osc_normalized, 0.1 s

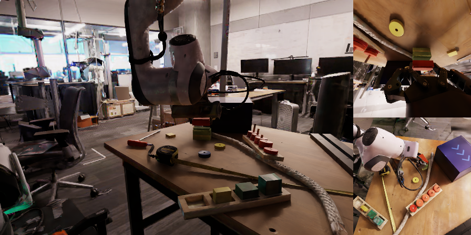R 637 231 69, 53 36 -77, -57 82 -1, 64. Camera 64 -311 258, 63 75 -22, 76 -65 -3

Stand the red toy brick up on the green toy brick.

[0.001, 0.000, -0.006, 0.000, 0.000, 0.000, 0.47]
